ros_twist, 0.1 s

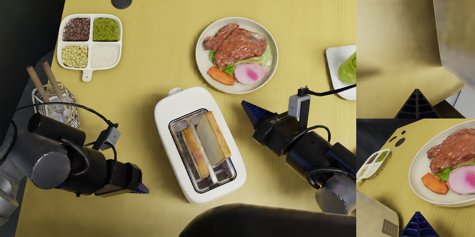R 406 -83 75, 68 67 -31, 47 -72 -51, 0. L 190 124 55, -4 -61 -79, 19 -78 59, 0. Camera 141 47 900, 25 2 -97, 10 -100 0

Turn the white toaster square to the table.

right_twist: {linear: {x: -0.025, y: 0.072, z: -0.095}, angular: {x: 0.43, y: 0.80, z: 0.14}}
right_gripper: {position: 0.000}
left_twist: {linear: {x: -0.051, y: -0.105, z: -0.034}, angular: {x: -0.28, y: 0.63, z: -0.13}}
left_gripper: {position: 0.000}
